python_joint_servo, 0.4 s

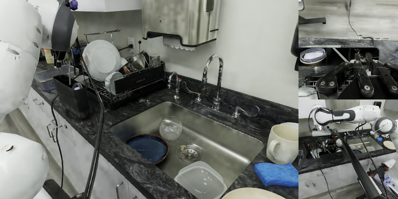R joints 29 42 34 -60 -10 93 61, 436 573 236, -20 8 -98, 10 99 6, 18. Camera 10 -375 498, 67 59 -45, 64 -76 -4
arm.servo_j([0.498, 0.727, 0.596, -1.046, -0.175, 1.629, 1.066])
arm.gripper.move(0.018)

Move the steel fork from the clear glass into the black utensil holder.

arm.servo_j([0.500, 0.727, 0.592, -1.044, -0.177, 1.629, 1.066])
arm.gripper.move(0.004)
